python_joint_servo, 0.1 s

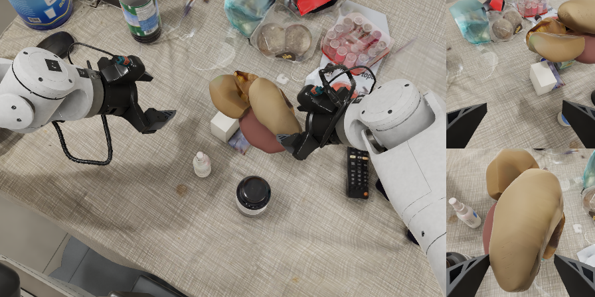R joints 6 -39 -33 -84 56 11 45, 466 -153 187, 9 56 -82, 99 -15 0, 67. L joints 59 -32 -36 -131 -91 44 47, 395 91 207, 55 -32 -77, -50 -87 0, 90. Camera 137 -177 951, 28 15 -95, 46 -89 0
right.servo_j([0.102, -0.675, -0.579, -1.460, 0.978, 0.192, 0.781])
right.gripper.move(0.067)
left.servo_j([1.037, -0.558, -0.624, -2.280, -1.586, 0.766, 0.813])
left.gripper.move(0.090)

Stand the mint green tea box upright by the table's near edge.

right.servo_j([0.103, -0.669, -0.579, -1.461, 0.979, 0.191, 0.785])
right.gripper.move(0.026)
